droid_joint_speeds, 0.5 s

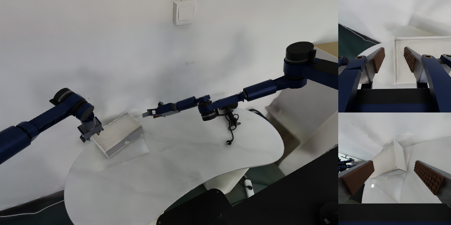R joints -12 77 -69 -143 -20 -71, 608 92 139, 51 65 -56, 22 -73 -64, 75. L joints 4 37 -82 106 -64 107, 609 386 124, 44 16 -89, 36 -93 1, 41. Camera 18 237 799, 62 -29 -73, -42 -91 0

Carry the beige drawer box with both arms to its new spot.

[-0.06, 0.10, 0.07, -0.13, 0.06, 0.08, 0.00, 0.00, 0.00, 0.00, 0.00, 0.00, 0.00, 0.45]
